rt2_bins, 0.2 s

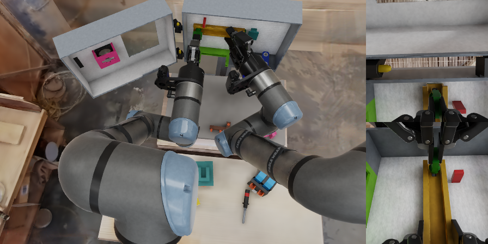R 778 -13 1120, 87 50 1, 0 -1 100, 37. L 759 86 1120, 100 -9 -1, 1 -2 100, 9. Camera 247 80 1769, 35 5 -94, 5 -100 -3

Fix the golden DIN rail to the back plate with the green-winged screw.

0 128 128 128 128 128 128 255 129 128 128 128 128 128 255
